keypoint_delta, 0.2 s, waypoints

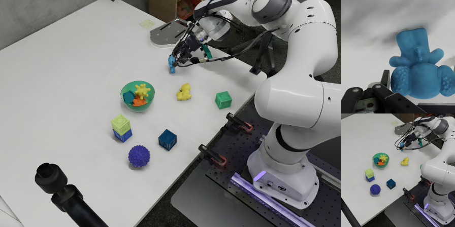R 5 893 1009, -74 62 -27, 16 -22 -96, 84. Camera 955, 0 79 61, 100 0 0

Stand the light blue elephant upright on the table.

R501498500499501505500498496
